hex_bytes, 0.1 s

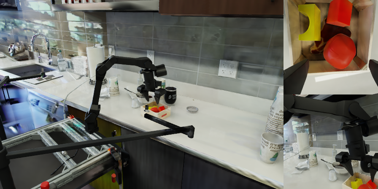R 68 504 1136, 17 98 4, 71 -9 -70, 74. Camera 616, 0 38 93, 100 0 0

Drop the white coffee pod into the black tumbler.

8377778067E586080A254
